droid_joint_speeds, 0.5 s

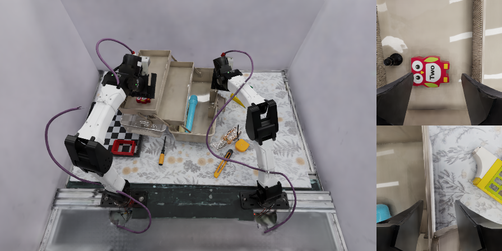R joints 20 130 116 -36 15 24, 550 -139 108, 67 -5 -74, -14 -99 -7, 47. L joints -15 94 99 -55 -4 -5, 394 211 245, 63 -9 -77, -14 -99 0, 72. Camera -190 -3 947, 52 3 -86, 1 -100 -2

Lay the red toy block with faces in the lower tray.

[0.00, -0.03, 0.14, -0.18, 0.03, 0.01, 0.42, 0.08, 0.04, 0.46, -0.44, 0.16, 0.23, 0.22]
